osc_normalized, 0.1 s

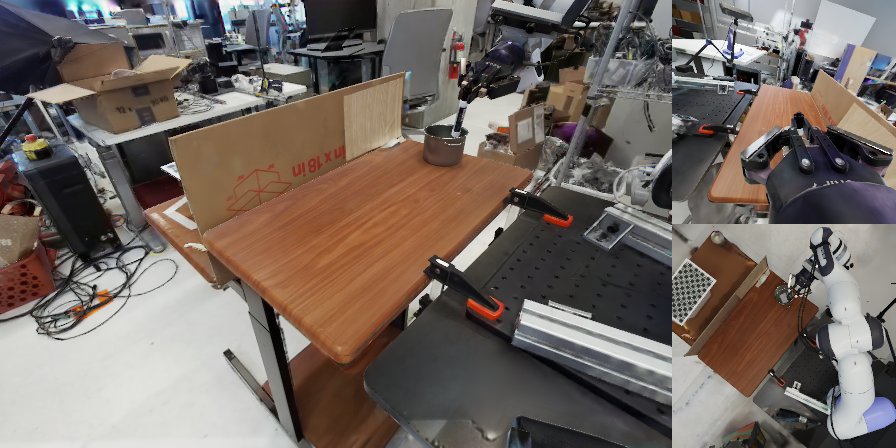R 525 -198 152, 0 95 -30, 97 7 22, 16. Camera 185 460 326, 63 -53 -57, -67 -74 -5

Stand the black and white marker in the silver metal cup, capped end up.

[-0.001, -0.002, -0.044, 0.000, 0.000, 0.000, 1.00]
